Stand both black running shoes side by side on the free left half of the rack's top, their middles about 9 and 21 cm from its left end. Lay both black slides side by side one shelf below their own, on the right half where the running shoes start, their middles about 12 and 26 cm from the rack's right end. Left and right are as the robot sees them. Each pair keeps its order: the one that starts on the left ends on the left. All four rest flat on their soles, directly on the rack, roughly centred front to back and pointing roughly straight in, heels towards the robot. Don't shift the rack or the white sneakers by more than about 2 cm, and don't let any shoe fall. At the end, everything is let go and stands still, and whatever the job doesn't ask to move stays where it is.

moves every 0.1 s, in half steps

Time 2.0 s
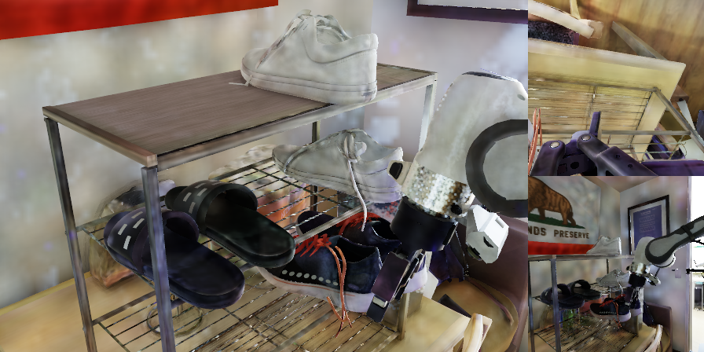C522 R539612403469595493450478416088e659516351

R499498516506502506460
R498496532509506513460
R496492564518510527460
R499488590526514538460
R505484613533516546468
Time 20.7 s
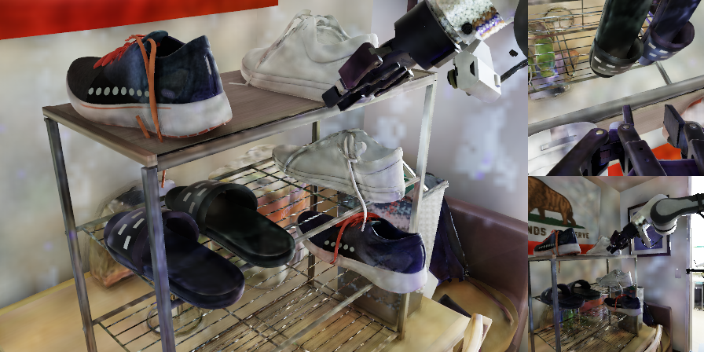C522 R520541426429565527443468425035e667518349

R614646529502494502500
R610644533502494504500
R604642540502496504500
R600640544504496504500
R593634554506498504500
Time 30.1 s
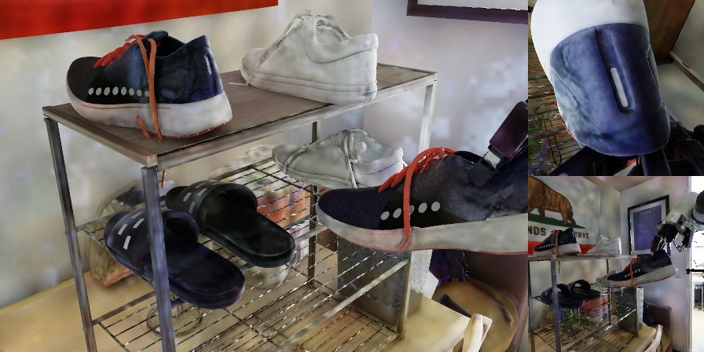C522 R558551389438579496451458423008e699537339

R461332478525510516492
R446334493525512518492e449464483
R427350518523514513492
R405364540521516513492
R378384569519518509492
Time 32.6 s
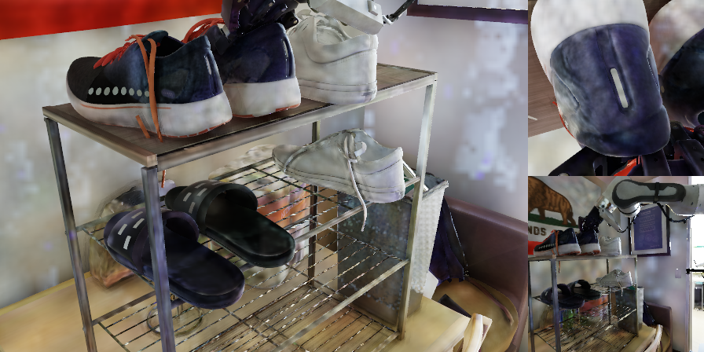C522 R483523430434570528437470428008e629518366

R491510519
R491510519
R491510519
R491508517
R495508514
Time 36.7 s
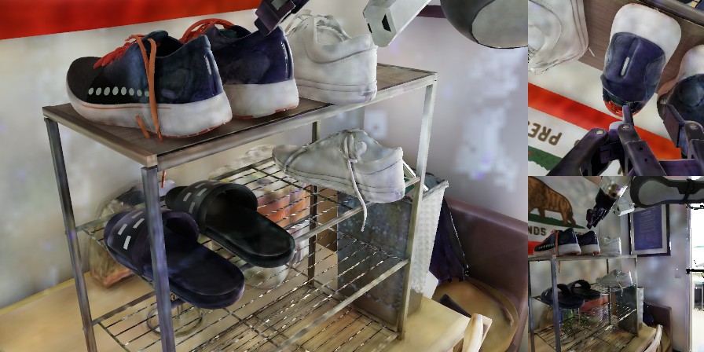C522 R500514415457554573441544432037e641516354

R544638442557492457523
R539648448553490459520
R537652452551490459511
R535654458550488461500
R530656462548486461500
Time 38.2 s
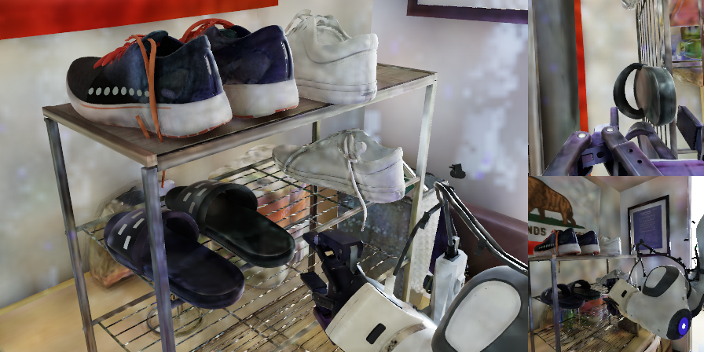C522 R512585402460501592497600498058e636516349

R494546494503494490500
R494534494498496492500
R496528494496496494500
R496526494496496494500
R496526494494496494500
R498526494494496494500
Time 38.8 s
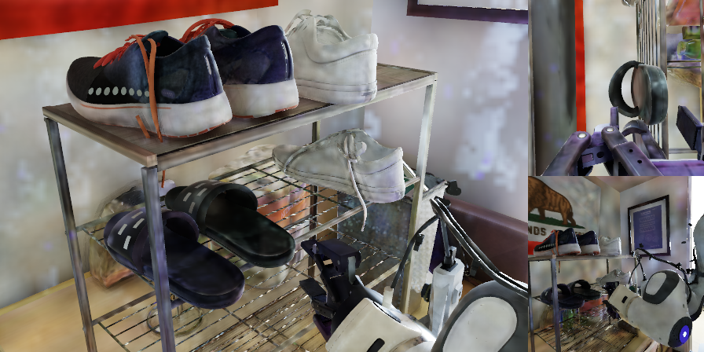C522 R511588402459499591499600501058e634517351

R496524496494496496500
R496520496496498496500
R498512498
R498508500
hold
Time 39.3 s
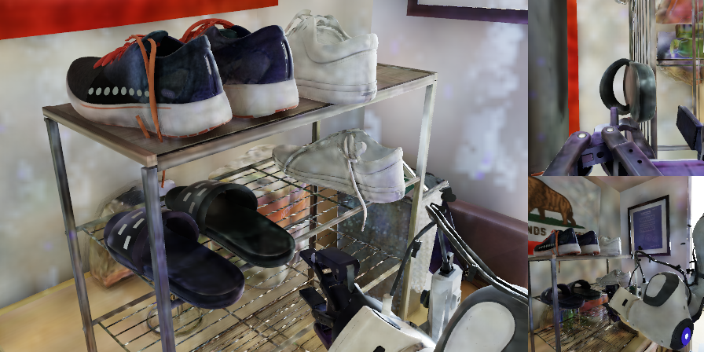C522 R511591401458502591502600499058e633517351

hold
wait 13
R487502521
R473508542
R460514568
R451526585
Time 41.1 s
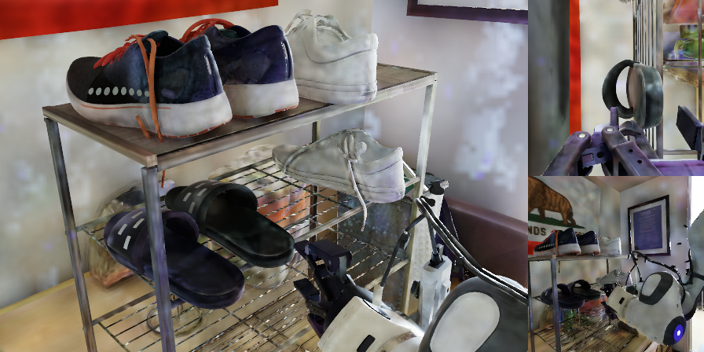C522 R508591406458500591502600501058e631517353

R451530583
R454532573
R461528552
R468522534
R477516517
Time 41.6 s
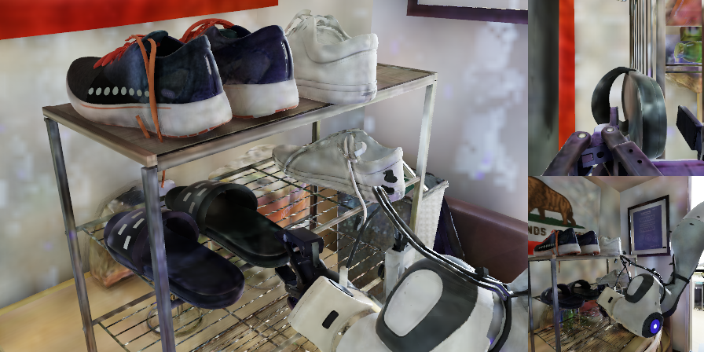C522 R503594418459501591502600500058e624519361

R486512507
R490508503
R494508502
R494508502498500500460
R494508502498500500460
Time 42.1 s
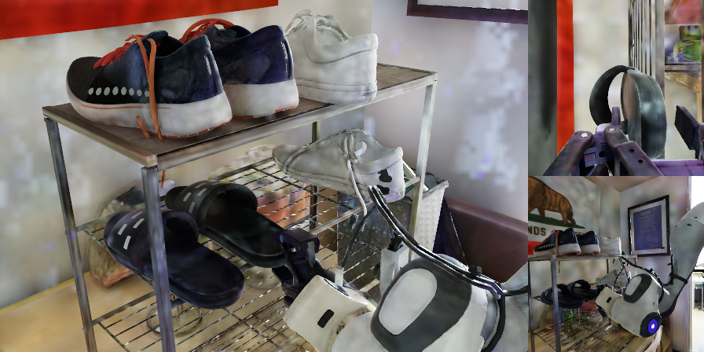C522 R502594419459501591502600500050e623519362

R494508502498500500460
R496506502498500500460
R498504500500500500464
R498502498500500502473
R500504498500500500478
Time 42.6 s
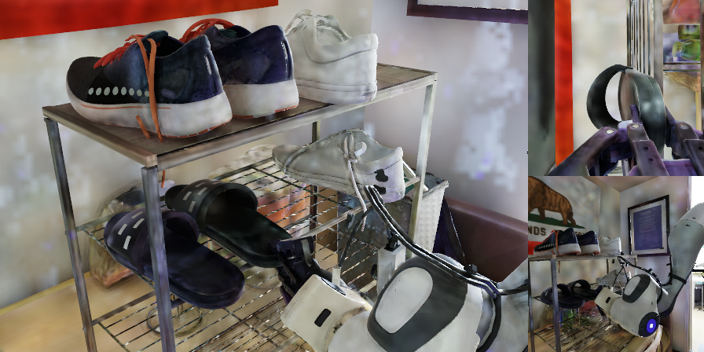C522 R501595419459502591502600499022e622519362

R500502498500500500478
R500502498500500500478
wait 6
R504498494
R508492492502500502490
R513484491504500504490
R517476487506500506490
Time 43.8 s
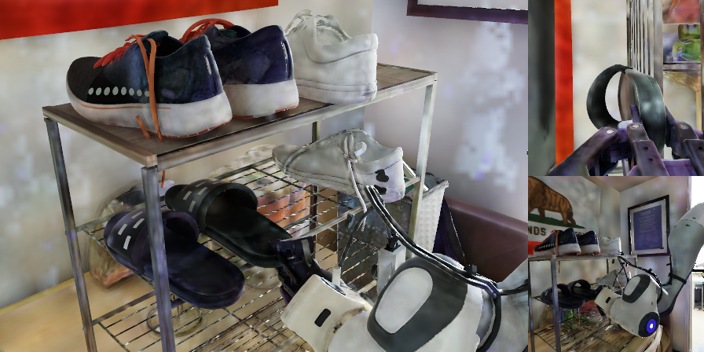C522 R501595419459502591502600499022e622519362

R515476487506500506490
R517476489506500504490
R516478493506500502490
R518478497506502502490
R518478497506502502490
R518478497506502502490
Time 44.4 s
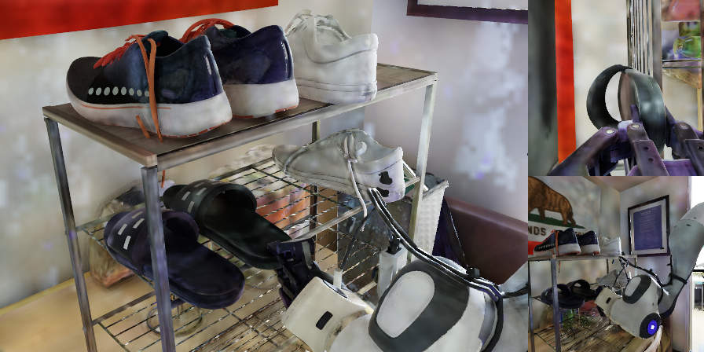C522 R501595418458501591500600499022e622519362

R518478497506502502490
R516478499
R512480499
R508486500
R504494500
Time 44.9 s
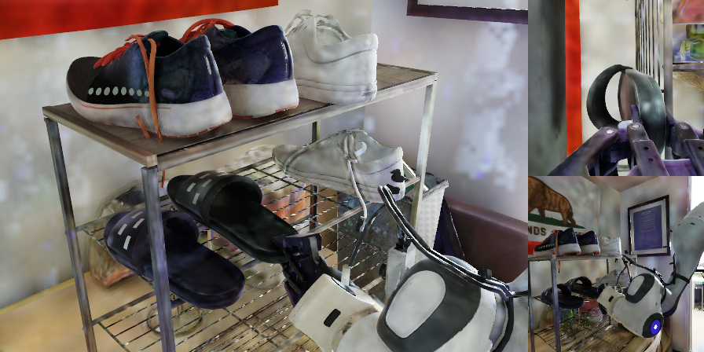C522 R503591418458498591499600502022e625518360

hold
R498506500
R498506500
R498504500
R496504502
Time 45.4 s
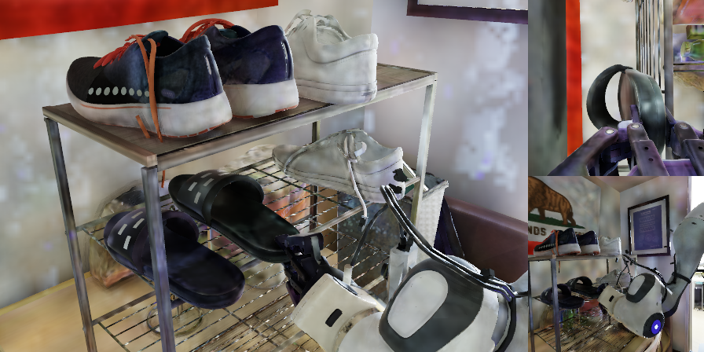C522 R503591417459498591499600502022e625518360

R496504502
R496504502
R508498492502502500490
R521492481502506502490
R542486464504510504490
R557480449506512504490
R585474427510516507490
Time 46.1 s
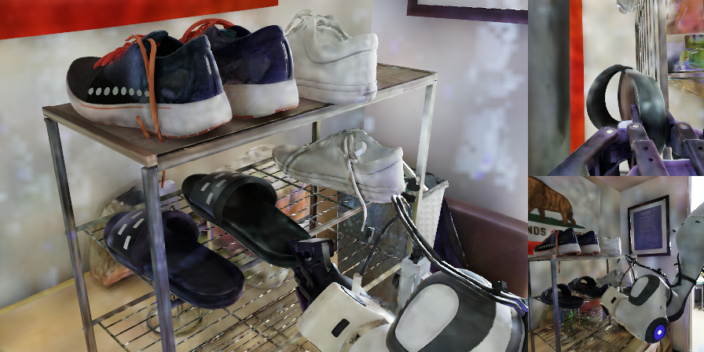C522 R509591413465497594498600502022e626518357

R607470412512520509490
R632476400511524511490
R646486397509526511490
R656502403508526508490
R657516413506528508490
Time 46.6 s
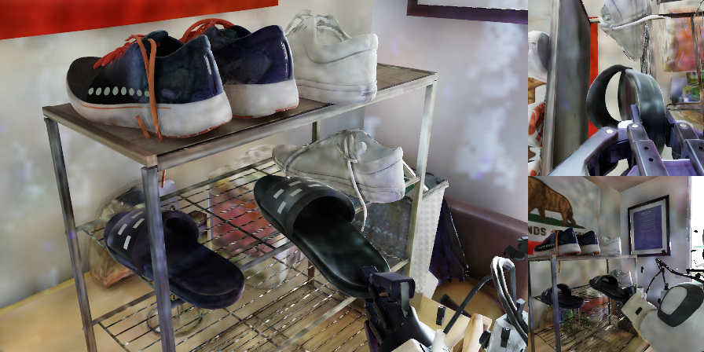C522 R534591394483492598494600507022e632517349

R654532437502526506490
R647546455500526504490
R625558483498522500490
R606564504496520498490
R582574537494516496490
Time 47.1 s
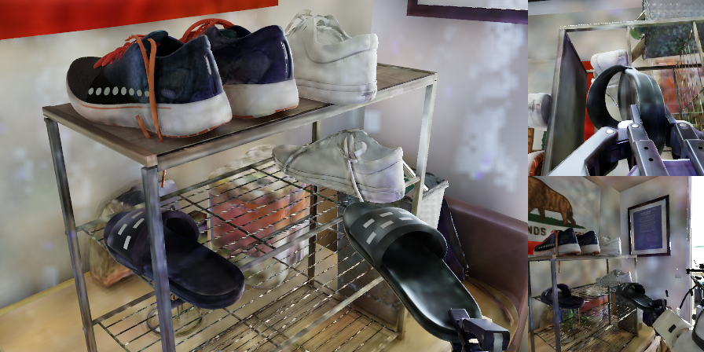C522 R560601387499494600495600506022e634517347

R567584560492512496490
R544596595490508493490
R529608624487506491490
R505602653487500491490
R488594670488494491490
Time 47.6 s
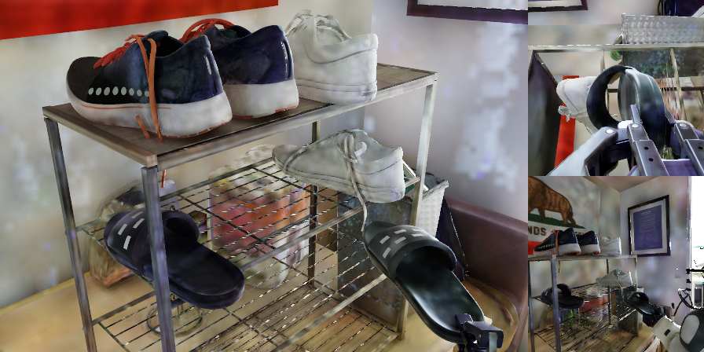C522 R568615403503498600499600502022e630518350

R473582677490488493490
R465572678492484494490
R459564676492480496490
R458558672490476495490
R460554664490472495490
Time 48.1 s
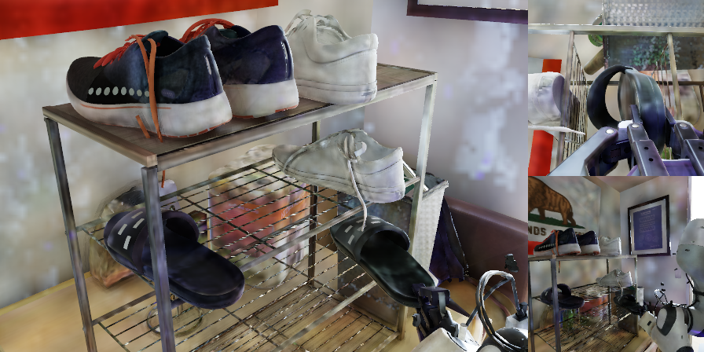C522 R562627440491501600504600499022e622519366

R461548658490468495490
R464544640490468497490
R464542626488470497490
R468542604490474497490
R467540590490476497490
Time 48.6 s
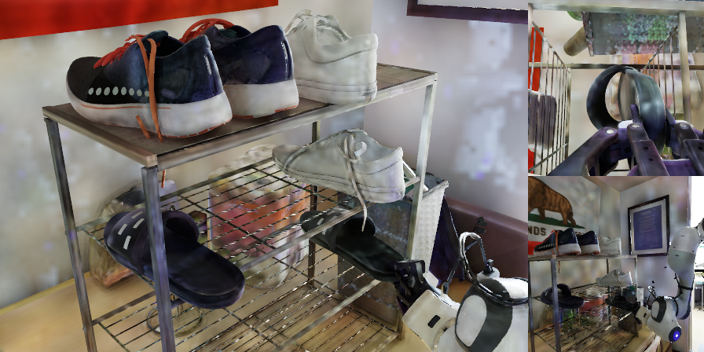C522 R557632465473505596506600497022e623521378

R469538576490480497490
R472538568490482497490
R474536559492484498490
R477534553492486498490
R481534545492488498490
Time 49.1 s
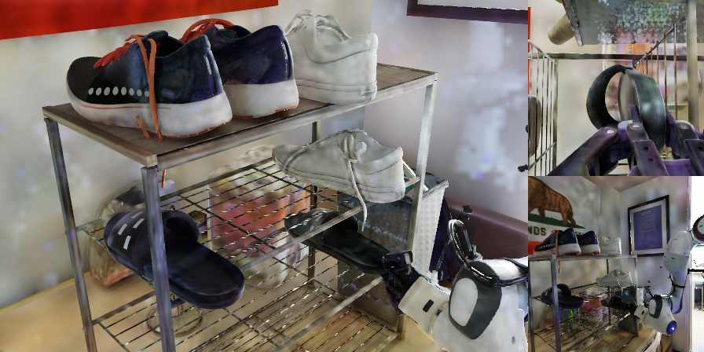C522 R554635475465507593507600495022e622523384

R484532539492490498490
R486528529494492498490
R491522519494494498490
R493520514494496500490
R495516510494496500490
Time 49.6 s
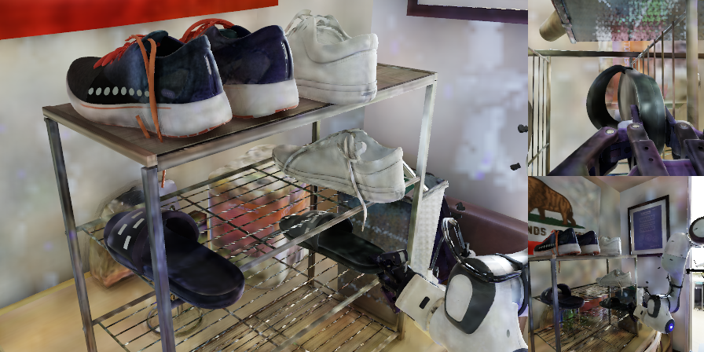C522 R553638478462508592508600494022e621525388

R495514510496496500490
R495514510
R497512510
R500510508
R498506504
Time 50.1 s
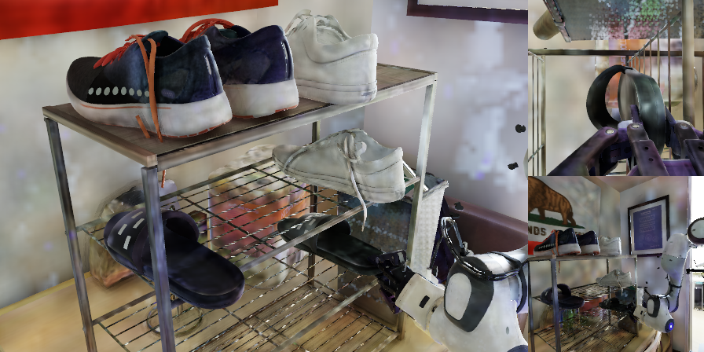C522 R552639480460510591508599493022e621525389

hold
hold
hold
hold
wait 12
R500500498500500500514
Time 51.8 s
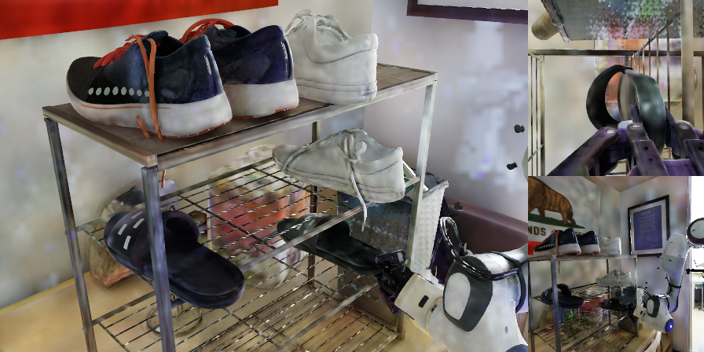C522 R552640480460510591508599493022e621526389

R500500498500500500511
R500500498500500500511
R502502496498500498505
R502508496
R504508496
R504508496
R504508496
R504508496
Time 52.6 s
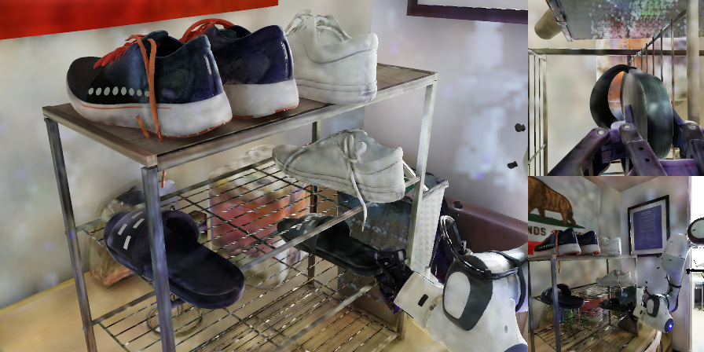C522 R552639480460509591508599493033e621525389

R504508496
R504508496
R511506485
R520504473500502498500
R526502460
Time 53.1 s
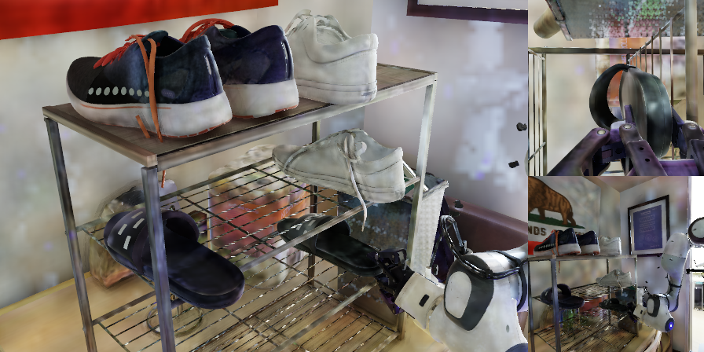C522 R552639479460510591508599493033e621525388

R531500450500506498500
R533496446500506498500
R532494442500506500500
R527486444
R519470453506506502500
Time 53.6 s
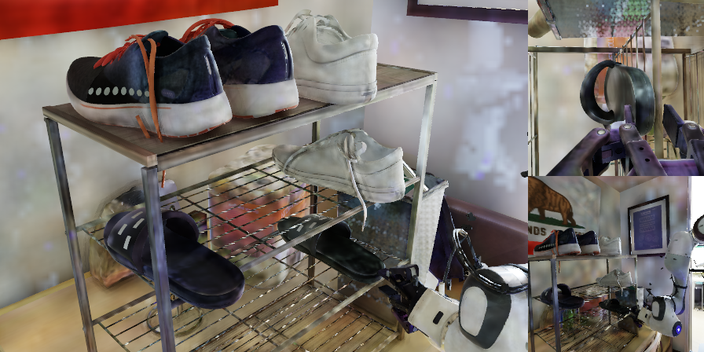C522 R556642468462515591511599488033e622523383

R509452454508506502500
R503444454510508505500
R488436433512508503500
R475428412512508503500
R453418389512506503525
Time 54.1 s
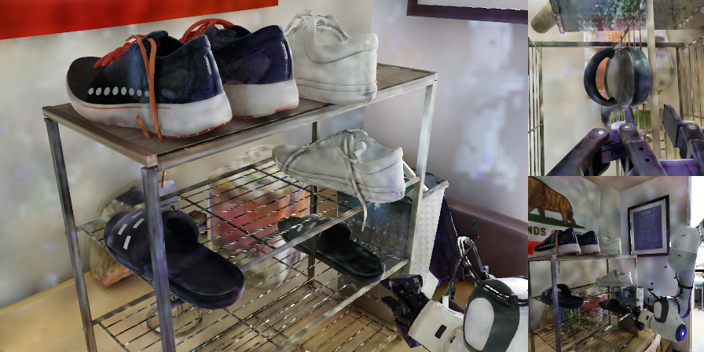C522 R554640457465516592510599486033e624521376

R435406374514506503525
R426398369514502505522
R420394369516498505513
R417392379516494507500
R413392387516492507500
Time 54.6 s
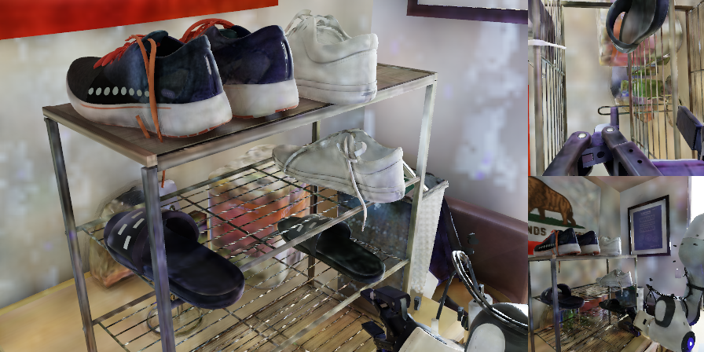C522 R539628429462514591509599488058e627518361

R410392392513490509500
R406392394513490509500
R402392394512490509500
R400392394512490509500
R398394396510490509500
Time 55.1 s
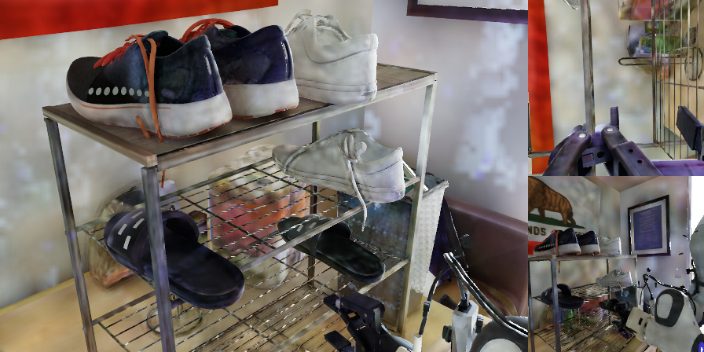C522 R520614405451510586506600492058e631517354

R396396398510492509500
R403402408508494506500
R407412416506494506500
R420430435504498504500
R431444450504500504500
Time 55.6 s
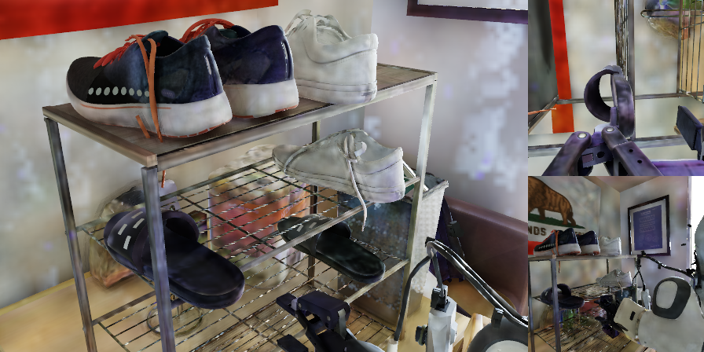C522 R501597383440506580502600495058e631517352

R448460469
R459470484504506502500
R474478498504508500500
R486484507504508500500
R493484512504510502500
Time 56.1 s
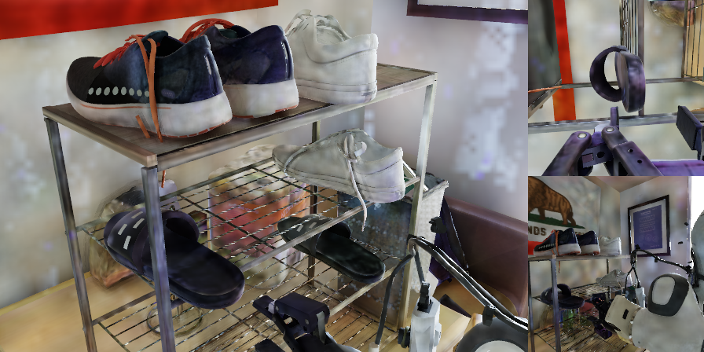C522 R496594377438506578503600494058e628518353

R495484514504510502500
R497484514504510502500
R497484514504510502500
R497488512504508502500
R498492506
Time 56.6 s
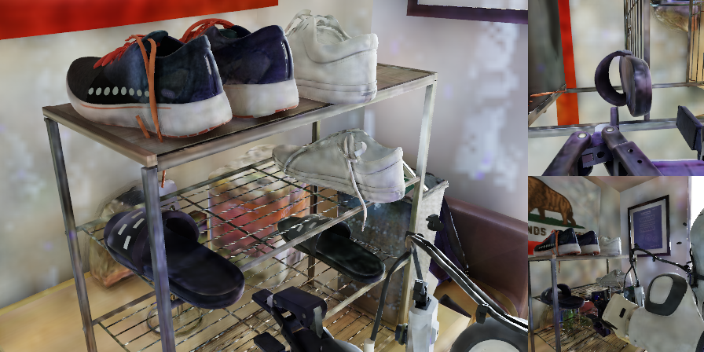C522 R495592379440504580501600496058e627518353

R498498504
hold
hold
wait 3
R485500519
R468504538
